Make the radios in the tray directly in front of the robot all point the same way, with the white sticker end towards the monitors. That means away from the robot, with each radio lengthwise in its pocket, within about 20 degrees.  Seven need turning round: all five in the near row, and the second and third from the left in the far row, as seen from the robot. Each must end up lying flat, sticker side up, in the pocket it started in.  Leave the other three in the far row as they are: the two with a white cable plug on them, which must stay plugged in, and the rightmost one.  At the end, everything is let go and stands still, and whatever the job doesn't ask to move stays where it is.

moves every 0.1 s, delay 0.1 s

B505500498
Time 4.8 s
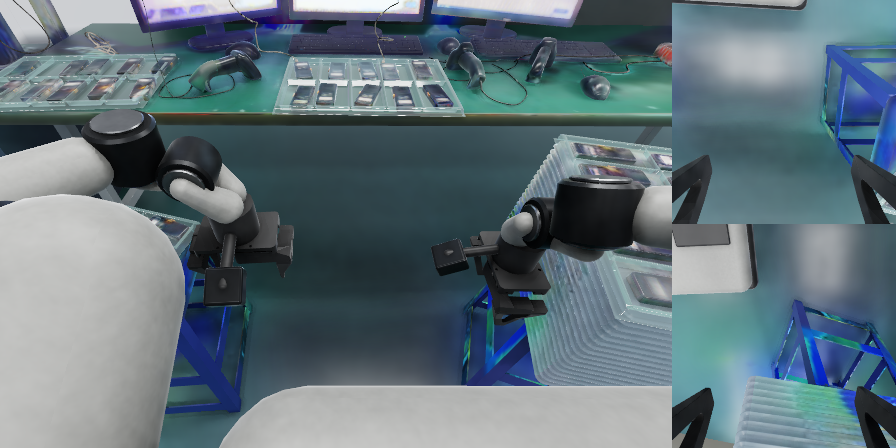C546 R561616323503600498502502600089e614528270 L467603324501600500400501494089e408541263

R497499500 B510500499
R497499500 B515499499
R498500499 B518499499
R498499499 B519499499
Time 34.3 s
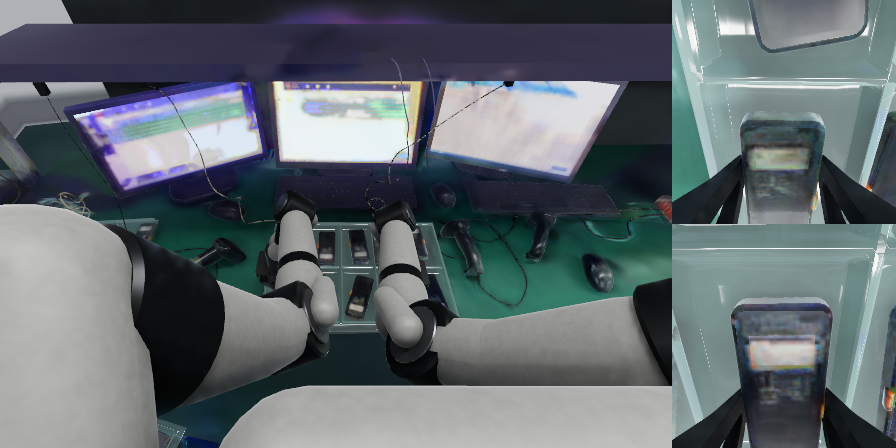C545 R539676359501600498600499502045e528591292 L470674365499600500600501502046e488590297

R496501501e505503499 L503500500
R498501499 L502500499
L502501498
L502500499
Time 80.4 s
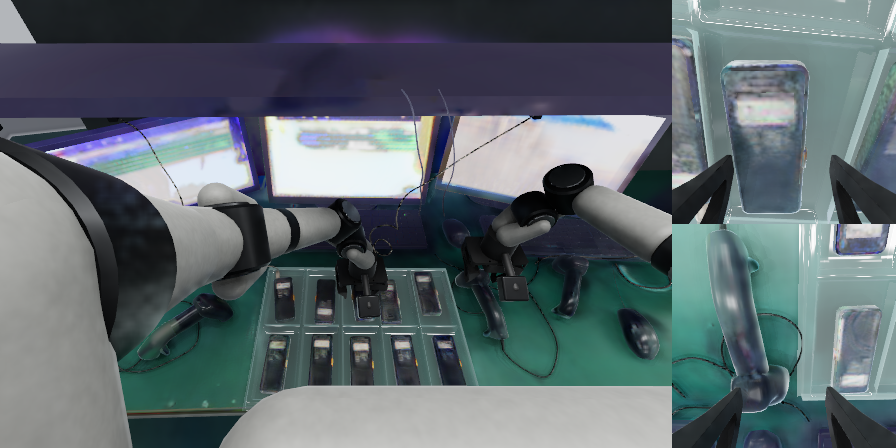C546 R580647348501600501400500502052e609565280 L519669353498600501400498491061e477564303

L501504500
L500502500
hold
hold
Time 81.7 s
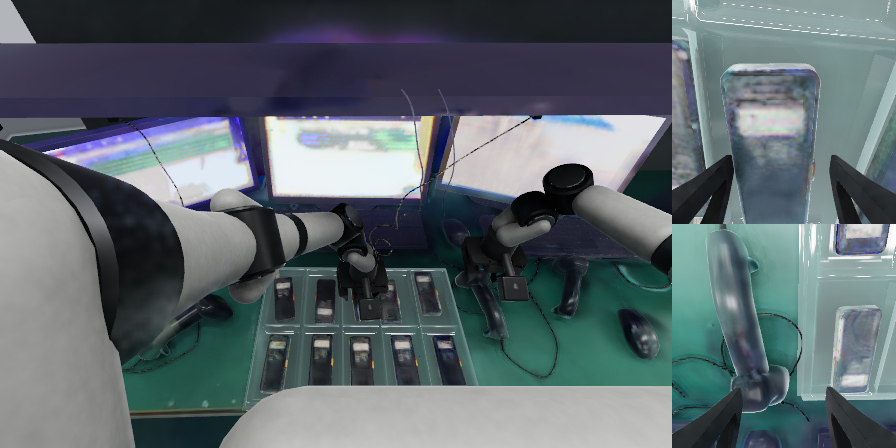C546 R580647348501600501400500502052e609565280 L519672353498600501400498491061e480565302

hold
L500499499500500500460
L500499500500500500460
L500499500500500500460
L500500500500500500460
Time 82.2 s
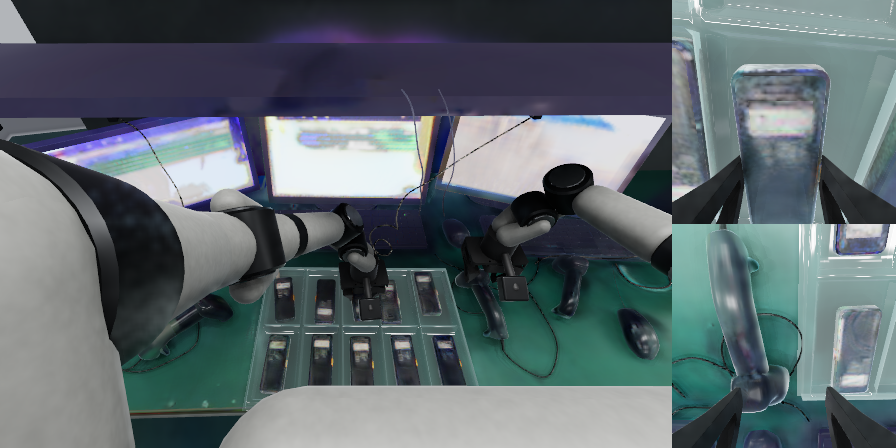C546 R580647348501600501400500502052e609565280 L520672353499600501400499491046e480565302

L499500500500500501460
L499500500500500501460
hold
hold
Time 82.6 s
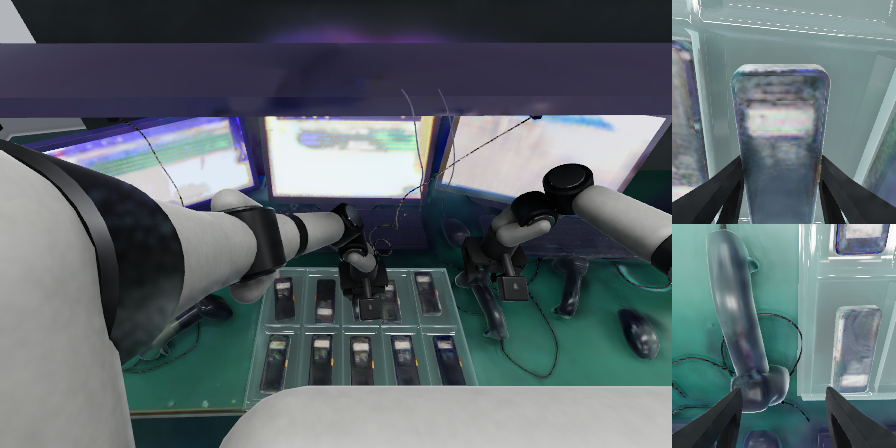C546 R580647348501600501400500502052e609565280 L520672353499600501400499491046e479565302

L498492500
L497484500
L497483500501496500490
L494483507502491501490
L494488501501486501490
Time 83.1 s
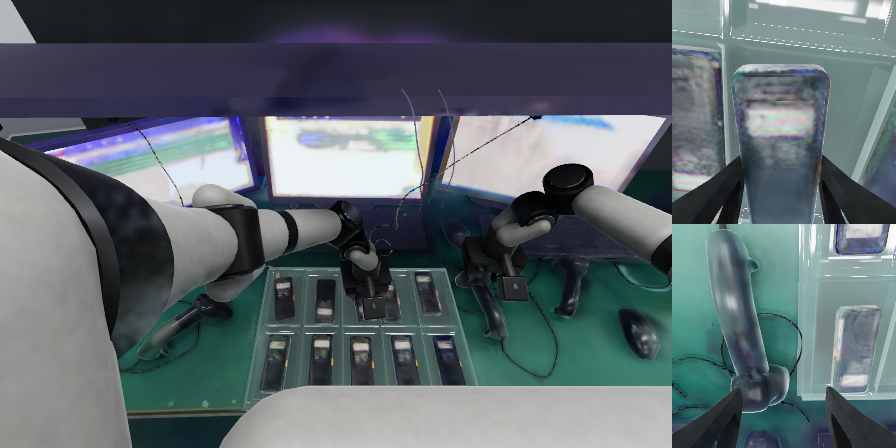C546 R580647348501600501400500502052e609565280 L521668351500600500401500487046e474564302

L496491497500482501490
L496494497500467501490
L496497500500453501490
L496499498499448501490
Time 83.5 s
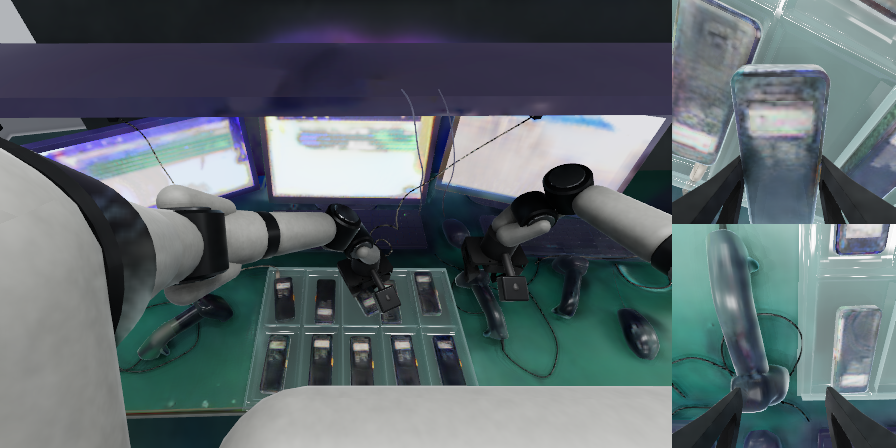C546 R580647348501600501400500502052e609565280 L520664353500600503413501450046e466564300

L498503493497448500490
L500501495498449499490e502525490
L502499497499448499490e510527490
L506500494499449498490
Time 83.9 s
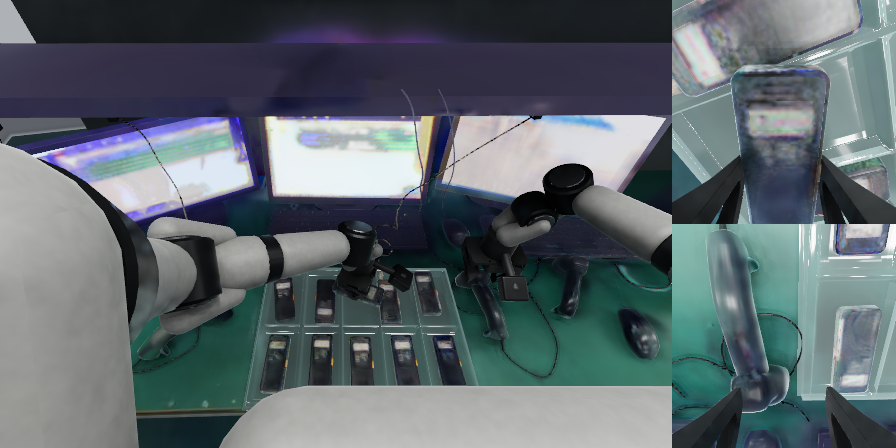C546 R580647348501600501400500502052e609565280 L517664353497600501483500402046e466573296

L509501493499449498490
L509499497499449498490
L509499496499449498490
L508501494499449498490
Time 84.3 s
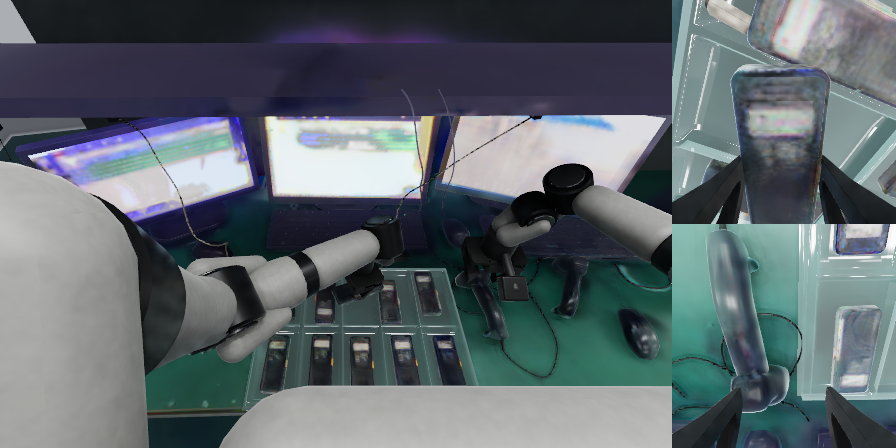C546 R580647348501600501400500502052e609565280 L517664353498600501548501412046e475583293

L509503492499450498490
L509502492499449498490
L511499491498448498490e565509478
L509498494498464498490e551504483
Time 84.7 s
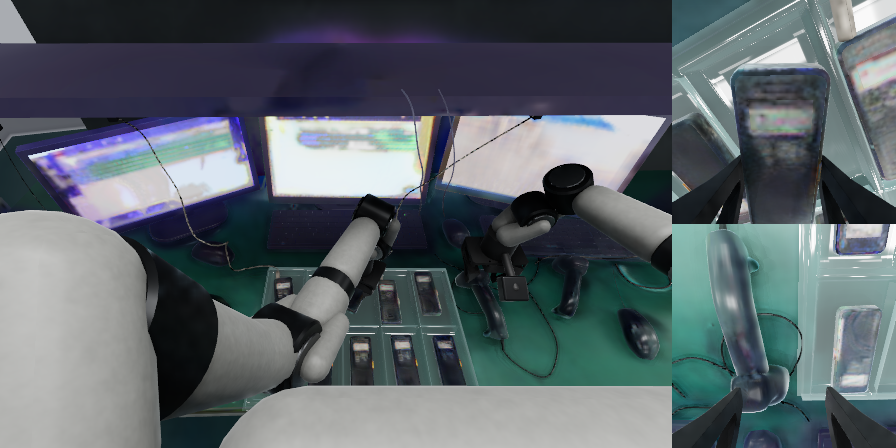C546 R580647348501600501400500502052e609565280 L516665353498600502596503473046e493592286

L513499492498486497490e525498493
L509498498
L502497502
L501497503
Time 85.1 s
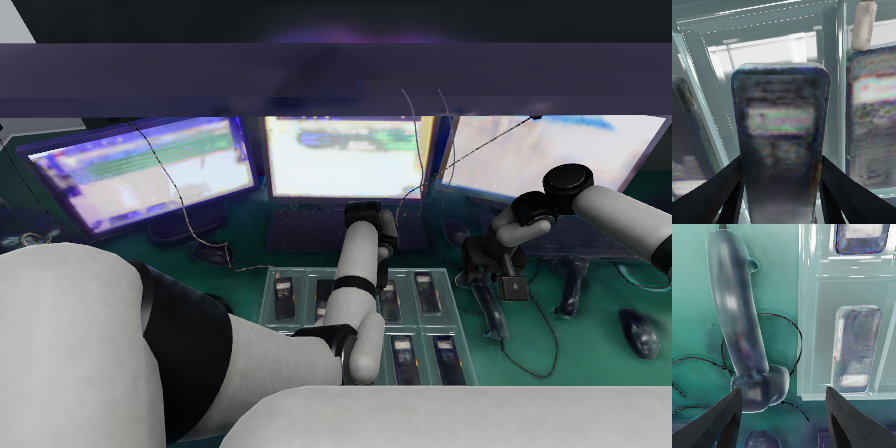C546 R580647348501600501400500502052e609565280 L520665351500600499599500485046e503593283

L500497503
L500497503
L500497502
L500498501
hold
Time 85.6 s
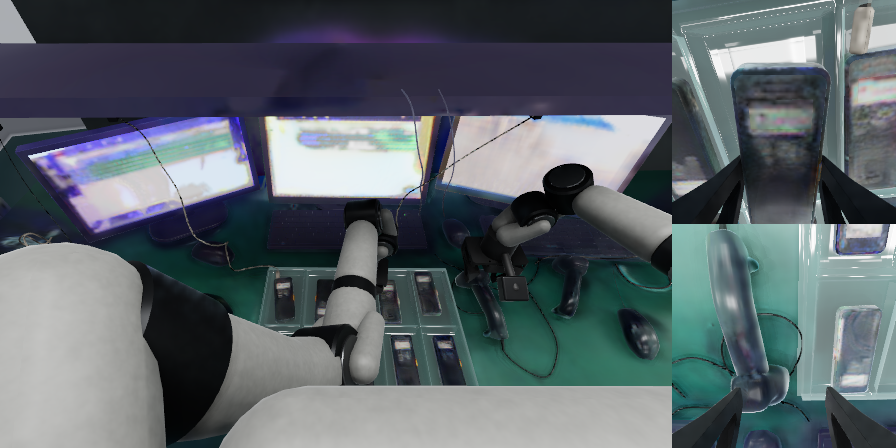C546 R580647348501600501400500502052e609565280 L520665351501600500599499485046e503593283

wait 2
L500504500499492500490
L500509500499483500490
L503511498499489500490
L507510496
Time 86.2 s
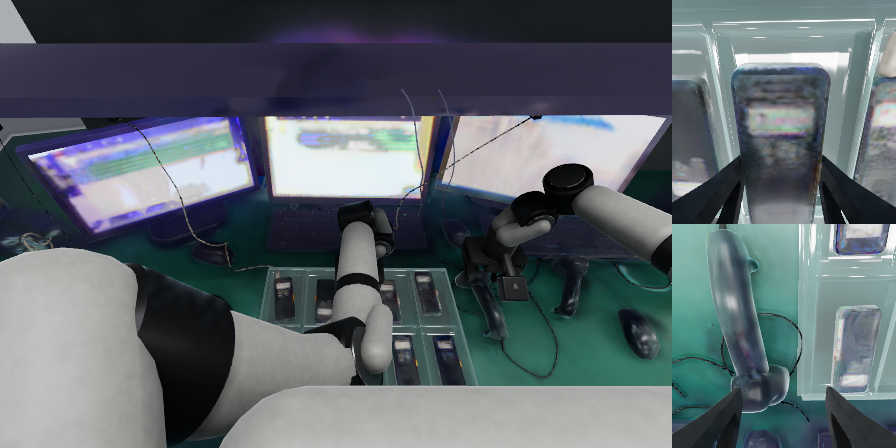C546 R580647348501600501400500502052e609565280 L518667352500600500600500499046e506592283

L502508499
L499506500e508495501
L498504501e509494501
L505502501
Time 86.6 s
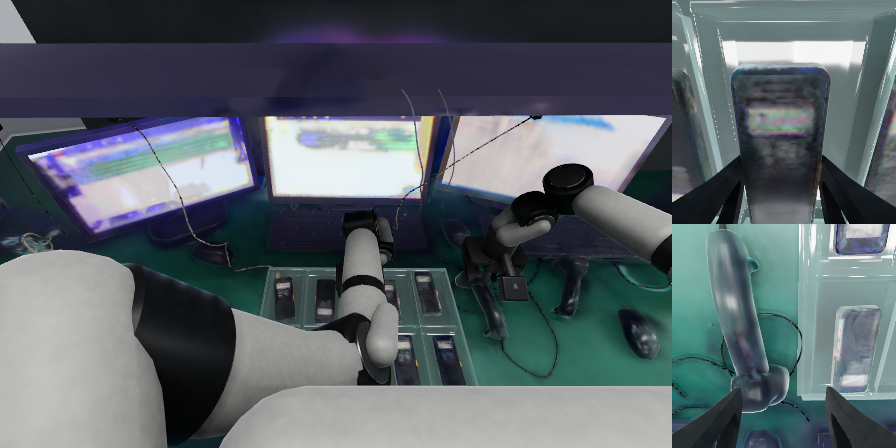C546 R580647348501600501400500502052e609565280 L518671351499600499600501499046e508590283

L505503501
L500506499
L500504500
L500503501
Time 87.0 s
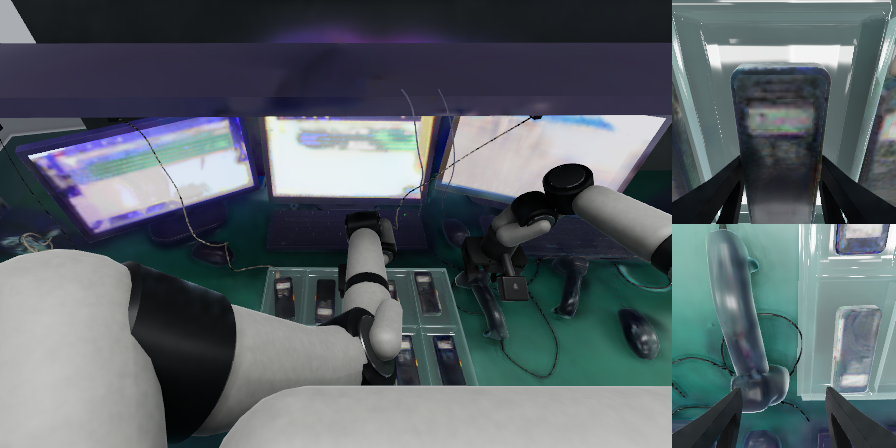C546 R580647348501600501400500502052e609565280 L519672351500600499600500499046e509589284

L500502501
L500502501
L500502501
L500502500
L500502500
L500501502
L500501502
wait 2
L500501502
L500501502
L500501502
L500501502501499499514
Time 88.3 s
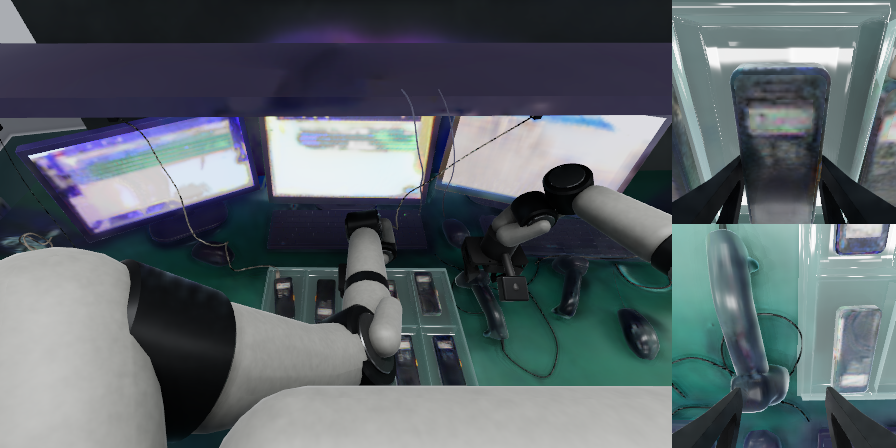C546 R580647348501600501400500502052e609565280 L519672351500600498600500499046e509589285

L500501501501499499507
L500501501501500499506
hold
L499501498
